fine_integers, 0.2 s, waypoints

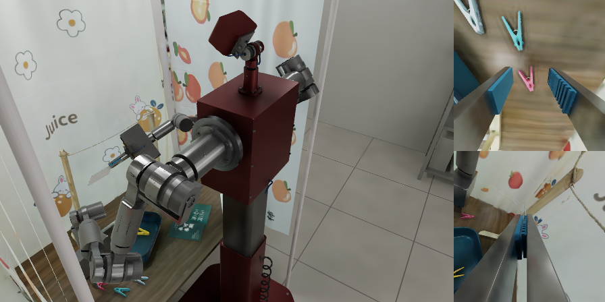R 481 158 369, 39 84 -37, 76 -7 65, 1. L 343 405 70, -6 -1 -100, -8 100 -1, 46. Camera -437 756 1142, 46 -68 -58, -83 -56 0
48103,15838,36897,-14128,-19871,-16331,124,34347,40466,6967,1225,-30745,186,4575

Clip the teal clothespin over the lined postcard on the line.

52247,17237,42646,-15556,-19577,-15516,0,34366,40478,6972,1284,-30693,18,4562
